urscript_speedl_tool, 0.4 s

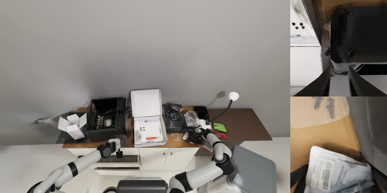R 331 1112 514, -45 89 12, 26 1 96, 80. L -201 903 416, -5 76 64, -100 0 -7, 24. Camera 1127, -2 75 66, 100 3 0

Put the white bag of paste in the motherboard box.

speedl(in_tool([0.016, -0.072, -0.006, 0.00, -0.01, 0.00]), a=5) # right
rq_move(47) # right
speedl(in_tool([0.000, 0.000, 0.000, 0.00, 0.00, 0.00]), a=5) # left
rq_move(187) # left
